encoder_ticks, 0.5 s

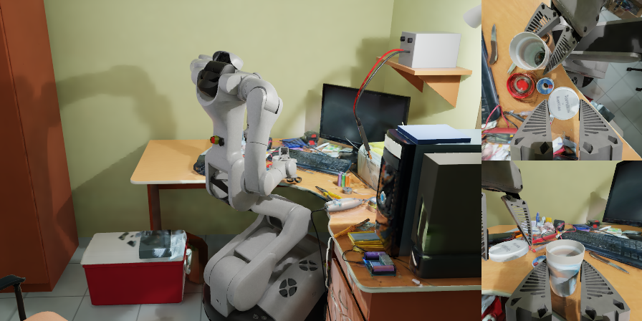R joints -110 -13 -22 -118 -8 -17 30, 152 121 55, 55 76 -34, 81 -59 0, 77. L joints -11 67 109 -142 -62 79 -20, 59 219 90, -4 -1 -100, -98 -20 4, 77. Base. Camera -1291 -1383 848, 58 74 -34, 78 -62 0
800,1898,1799,707,1956,1852,2390,77,1922,2813,3292,434,1347,2948,1819,77,0,0,2048

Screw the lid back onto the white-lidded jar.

799,1898,1799,703,1956,1849,2391,38,1803,2661,3322,596,945,2937,2097,36,0,0,2048
